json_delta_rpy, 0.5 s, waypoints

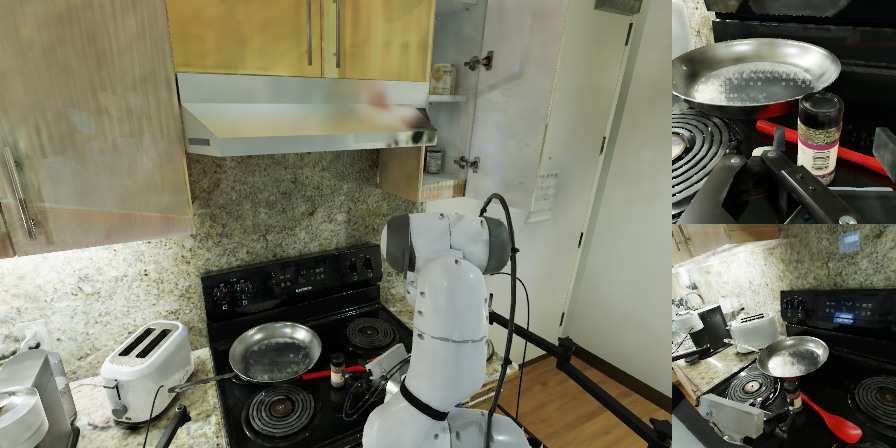R 465 -45 160, 91 36 -23, 36 -93 -2, 68. Camera -326 309 903, 89 -34 -31, -36 -93 0

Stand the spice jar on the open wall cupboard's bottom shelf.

{"arm": {"position": {"x": 66.0, "y": 21.4, "z": -44.9}, "rotation": {"roll": 0.5, "pitch": -3.2, "yaw": 0.9}, "grip": 0.71}}
